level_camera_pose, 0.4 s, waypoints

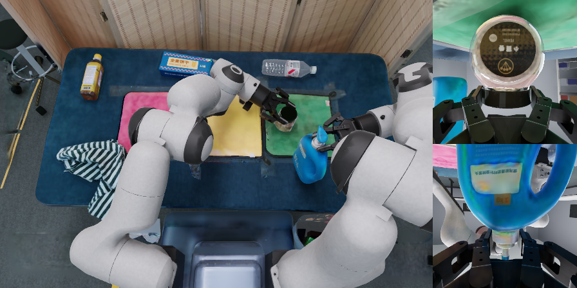R 295 835 371, -95 16 -26, 26 2 -96, 33. L 263 1046 579, 84 28 -47, 50 -4 87, 61. Camera 1141, -1 92 40, 100 1 0
R574709343405516474526502404033 L566762395584528453550496587061

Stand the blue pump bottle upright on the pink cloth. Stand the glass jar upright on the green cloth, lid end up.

R574709343405516474526502404000 L567762396583528452550500587021
